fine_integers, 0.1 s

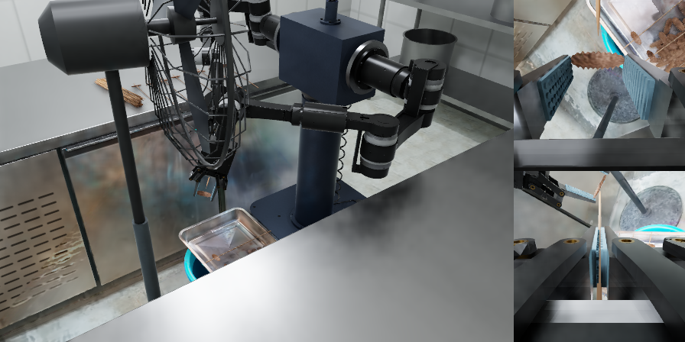R 418 -31 741, 40 68 -61, 30 -73 -61, 1. L 539 87 678, 20 -24 -95, -76 57 -31, 45. Camera 1024 1099 1522, -46 -69 -56, -83 56 0
41764,-3114,74098,-23044,-1752,-6509,118,53852,8712,67818,-13429,27208,-4761,4505

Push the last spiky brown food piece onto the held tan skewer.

41764,-3114,74098,-23030,-1741,-6504,0,53783,8530,67920,-13456,27206,-4746,4493
